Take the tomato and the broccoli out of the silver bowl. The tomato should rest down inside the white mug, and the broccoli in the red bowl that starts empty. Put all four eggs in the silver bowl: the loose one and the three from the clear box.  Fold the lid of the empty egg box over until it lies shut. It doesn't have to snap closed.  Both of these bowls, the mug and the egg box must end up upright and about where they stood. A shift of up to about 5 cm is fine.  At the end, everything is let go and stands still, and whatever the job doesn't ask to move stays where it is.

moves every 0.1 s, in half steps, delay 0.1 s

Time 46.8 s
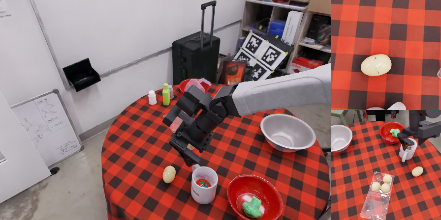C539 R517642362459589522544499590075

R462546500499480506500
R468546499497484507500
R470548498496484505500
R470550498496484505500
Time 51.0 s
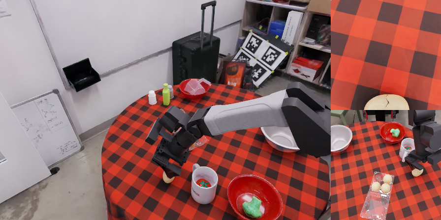C539 R500662365450586515529500596075

R488552503
R487552501
R490552499
R493548497500504496500
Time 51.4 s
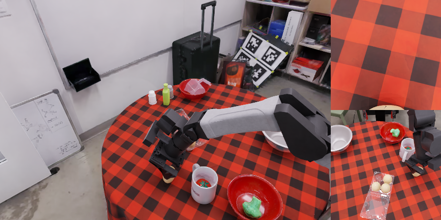C539 R497665367450585515529500596075

R496546498500504496500
R498544497500504496500
R504542495498504494500
R507542493498504494500
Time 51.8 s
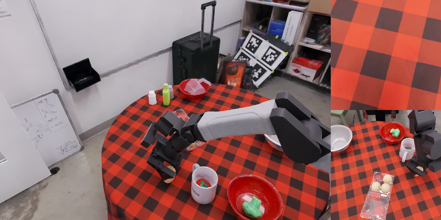C539 R495667368449584516529500596075

R509540492497504492500
R511538491497504492500
R511538491497504492495
R512540490497504492495
